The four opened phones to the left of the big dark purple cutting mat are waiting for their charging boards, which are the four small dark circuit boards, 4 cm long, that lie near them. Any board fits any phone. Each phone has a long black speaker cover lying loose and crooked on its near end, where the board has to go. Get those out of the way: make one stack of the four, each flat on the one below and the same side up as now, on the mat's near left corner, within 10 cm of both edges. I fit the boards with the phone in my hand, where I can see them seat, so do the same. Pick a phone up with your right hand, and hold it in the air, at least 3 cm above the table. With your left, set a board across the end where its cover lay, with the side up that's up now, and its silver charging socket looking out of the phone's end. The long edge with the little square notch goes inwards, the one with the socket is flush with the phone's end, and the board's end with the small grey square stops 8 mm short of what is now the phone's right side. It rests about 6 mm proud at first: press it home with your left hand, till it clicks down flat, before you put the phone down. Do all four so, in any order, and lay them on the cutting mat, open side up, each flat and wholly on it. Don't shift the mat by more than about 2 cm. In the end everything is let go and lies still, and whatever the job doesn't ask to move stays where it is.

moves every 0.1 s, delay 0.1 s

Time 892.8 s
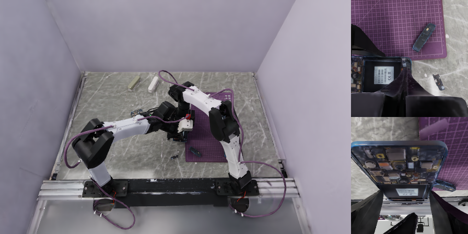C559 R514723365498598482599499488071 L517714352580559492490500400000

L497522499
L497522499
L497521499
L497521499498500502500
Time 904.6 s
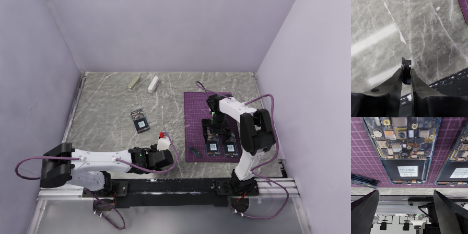C559 R556726351500598480600500499084 L486719326521578559592504462014

R436486523516493501500 L460484504509443497490
R422488530521492501500 L466489504509456498490
R416491537523493502500 L479489506509472498490
R414494540524494502500 L491487507509484497490
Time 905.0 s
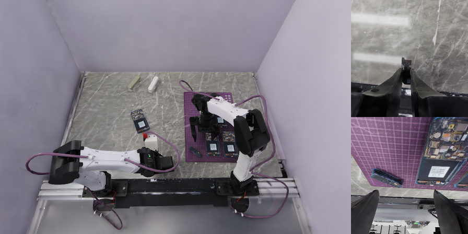C559 R539723354501600491600500510084 L475718325488577563599505512014

R415494541525495503500 L499485508508492496490
R414493542526495504500 L504485508508496497490
R414491542527495505500 L505486508507498497490
R412490543527494506500 L505486508507499498490
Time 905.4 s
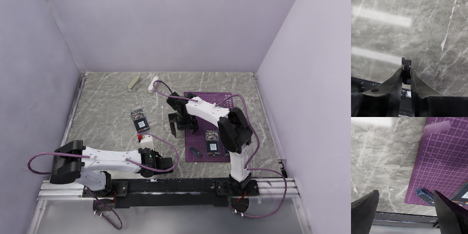C559 R513724362499599510598499520084 L473718325483576563598504522014

R412489543527494507500 L505488507506499498490
R411488542527493508500 L503491505504500499490
R412487541527493508500 L500495503
R411485541526493509500 L499499501
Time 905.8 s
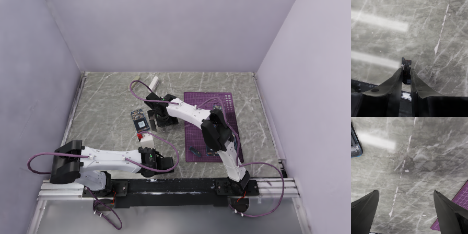C559 R488725372492595530596499529084 L474715326484572567597501523014

R420488538524494508500
R430491534522494508500
R454500525517496504500
R470505519513497503500
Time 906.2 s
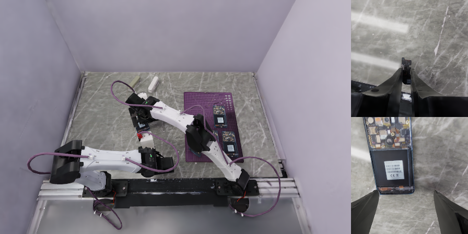C559 R464726381482587545593501536084 L474715327484572568597501523014

R482505515510499502500
R485502514508499503500
R485496513508500504500
R486493511508499504500
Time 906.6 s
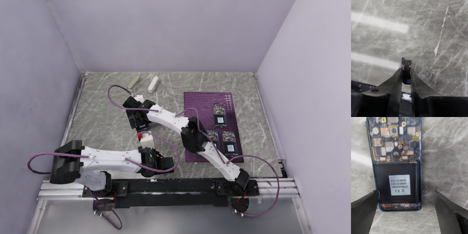C559 R461733383483586548593498537084 L474715327484572568597501523014

R487489511508500504500
R488489510507500504500
R489490508507500503500
R489489508506500503500
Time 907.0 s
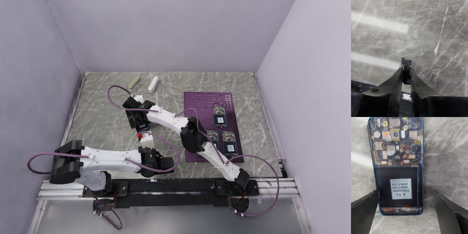C559 R460733384482586548593498537084 L474714327484572568597501522014

R489489508506500503500
R489489508506500503500
R492490506506499503500
R494491504504499502500
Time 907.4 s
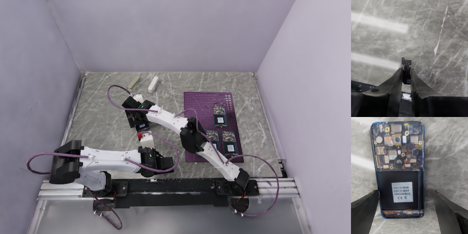C559 R459733385482584550593498537084 L474714327484572568598501522014

R495492502503499502500
R498494500
R499494500
R500495500
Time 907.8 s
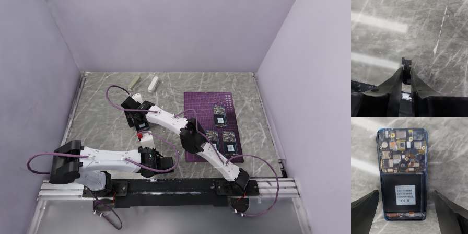C559 R458732386480583553593498537084 L474714327484572568598500522014

R500495500
R501496500
R501496499
R501496499
R501496499
R501495499
R500494500
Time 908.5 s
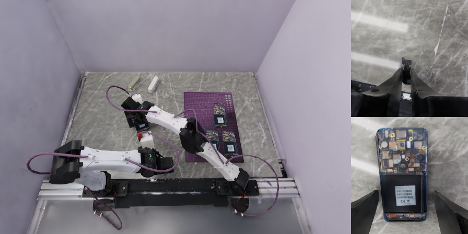C559 R458732386480583553593498538084 L474715326484572567598501522014

R500494500
R499495500
R500496500
R500498500
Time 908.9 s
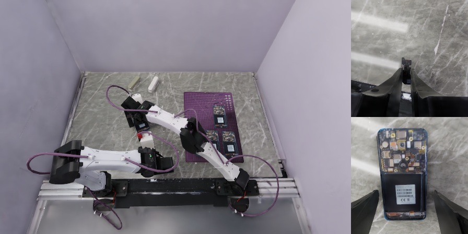C559 R458731386480582553593498538084 L474715326484572567598501522014

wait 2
R500502500
R500502500
R500504499
R499506498
R499509498
R498512497
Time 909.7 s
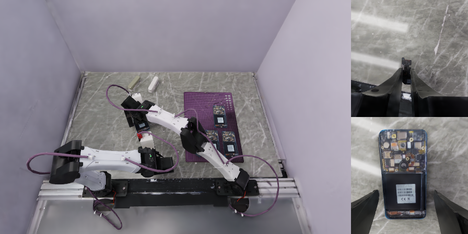C559 R458731386480582553593499538084 L474715326484572567598501522014

R498512497
R497511498
R496509498
R495507499
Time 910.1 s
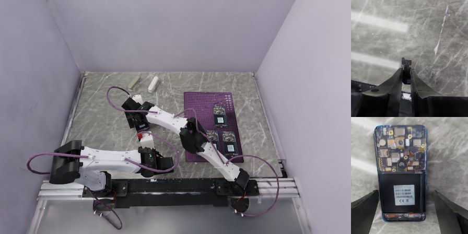C559 R458733385481583553593498538084 L474715326484572567598501522014

R496506499
R496506499
R497506498
R497505498
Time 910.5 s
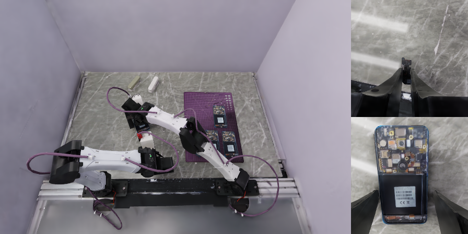C559 R458734385480582553593498538084 L474715326484572567598501522014

R498505498
R498505498
R498505498
R499504498
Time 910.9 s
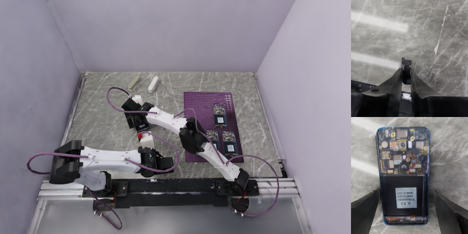C559 R457734386479582553593499538084 L474715326484572567598501522014

R500504498
R501504499
R502504500
R502504500
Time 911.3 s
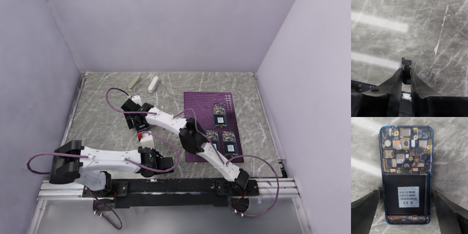C559 R456734385479582553592499538084 L474715326484572567598501522014

R502504500
R502504500
R502504500
R502504500
R502503500
R502504500
R502503500
R502503500
R502503500
R501503500
R501503499
R501503499
R501503499
R501503500
R501503500
R501503500499499499487
R501503499500499499487
R501503499500499499491
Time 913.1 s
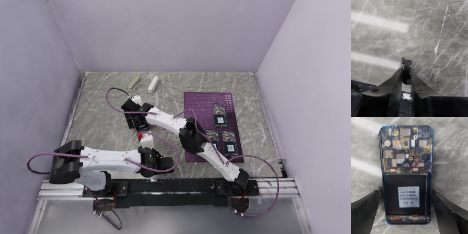C559 R456734385479582553593499538077 L474715326484572567598501522014

R501503499
R501503500
R501503500
R501503500500499499460
R501502500500499499460
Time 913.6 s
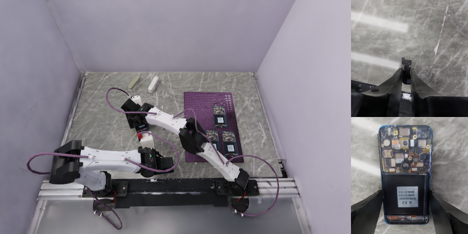C559 R456734385479582553593500538072 L474715326484572567598501522014

R501502500500499499460
R501502499500499499460
R501503500500499499460
R501503500
